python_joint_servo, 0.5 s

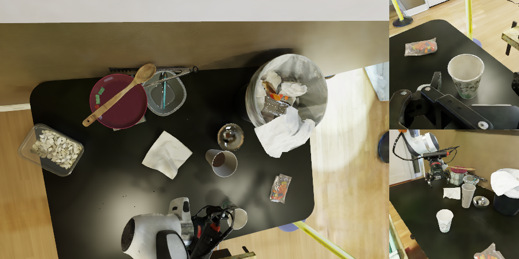R joints 3 17 13 -132 -46 94 -14, 375 -83 226, -36 -81 -46, -88 46 -14, 88. Camera 760 121 840, -6 -20 -98, -5 -98 21
arm.servo_j([0.051, 0.291, 0.220, -2.302, -0.809, 1.635, -0.244])
arm.gripper.move(0.088)

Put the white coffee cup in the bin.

arm.servo_j([0.110, 0.651, 0.202, -2.178, -0.944, 1.632, -0.198])
